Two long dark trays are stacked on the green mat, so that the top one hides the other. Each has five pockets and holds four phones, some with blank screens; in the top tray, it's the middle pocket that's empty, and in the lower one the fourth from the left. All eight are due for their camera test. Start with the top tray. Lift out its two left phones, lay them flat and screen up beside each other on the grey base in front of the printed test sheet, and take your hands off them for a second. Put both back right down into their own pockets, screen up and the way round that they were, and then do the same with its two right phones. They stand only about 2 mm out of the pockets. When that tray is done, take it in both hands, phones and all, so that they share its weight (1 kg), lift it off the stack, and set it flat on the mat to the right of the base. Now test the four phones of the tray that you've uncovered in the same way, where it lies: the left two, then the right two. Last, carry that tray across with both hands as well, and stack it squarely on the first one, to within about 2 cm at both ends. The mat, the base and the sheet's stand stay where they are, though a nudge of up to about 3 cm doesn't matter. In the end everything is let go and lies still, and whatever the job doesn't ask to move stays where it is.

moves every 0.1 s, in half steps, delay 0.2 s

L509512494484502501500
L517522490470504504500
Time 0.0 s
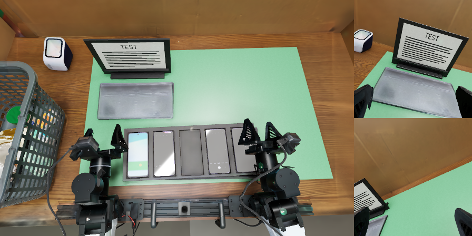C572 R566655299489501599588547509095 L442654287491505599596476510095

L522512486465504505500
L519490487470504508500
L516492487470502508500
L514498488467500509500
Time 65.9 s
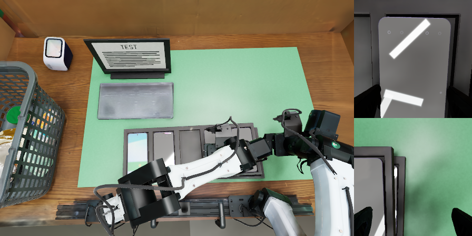C572 R591675283496595529600502508089 L535681278492593535600506507075

L518454506504500488490
L517460504504502488490
L510466503504502491490
L506472502503500492490
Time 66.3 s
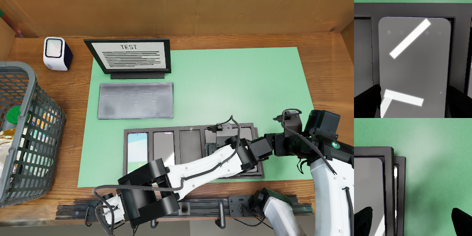C572 R591675283496595529600502508089 L536679278493593535600505507075

L506478502
L504488501
hold
hold
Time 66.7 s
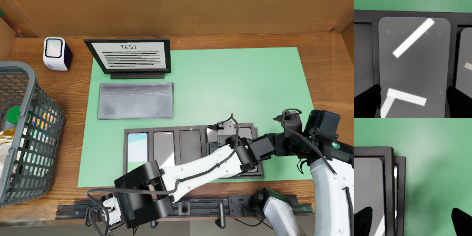C572 R591675283496595529600502508089 L537675279496593536600501508075

hold
L475490511
L452478527
L432470537
L417484544
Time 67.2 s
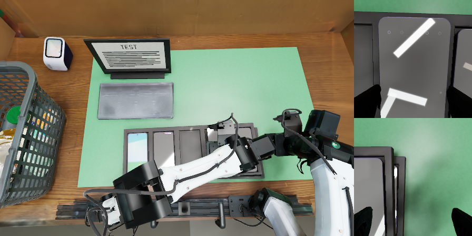C572 R591675283496595529600502508089 L536674279497593536600500508075

L413506539497506508490
L413522536496508509490
L437524524496508509490
L437522524496508509490
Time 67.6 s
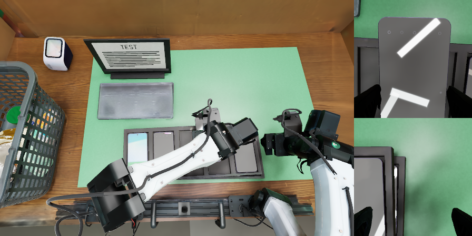C572 R591675283496595529600502508089 L524668287498593538599498510075

L434520527497510505490
L419520535495508507490
L435518525495508507490
L441520524495508507490
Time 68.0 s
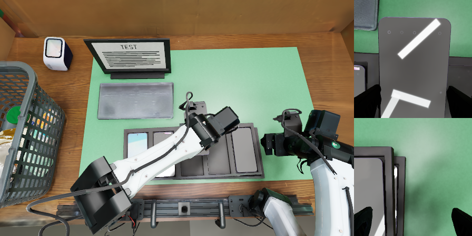C572 R591675283496595529600502508089 L514668293498593537600499509075

L438522525495510504490
L424522532494508505490
L438520522495508507490
L442520523497508505490
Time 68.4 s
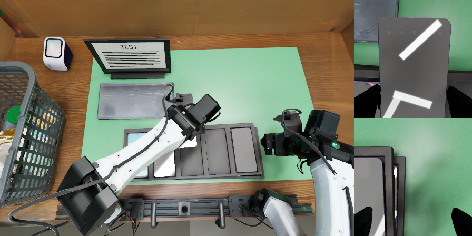C572 R591675283496595529600502508089 L504668300497593537600499509075

L439524523495510504490
L424524532494508505490
L442522520494508505490
L445522520493510503490
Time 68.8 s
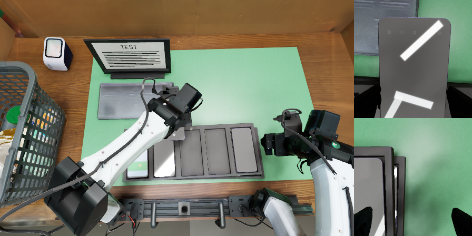C572 R591675283496595529600502508089 L493668306497593538600500509075

L442522523494510501490
L426522531494508501490
L445522520493508503490
L448522517493510503490
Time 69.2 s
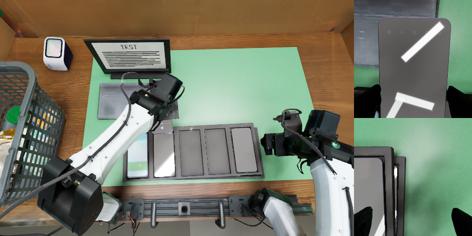C572 R591675283496595529600502508089 L483668312497593538600500509075

L447522523494512501490
L432522533494510501490
L450522526494508501490
R478504497 L455524529494510501490
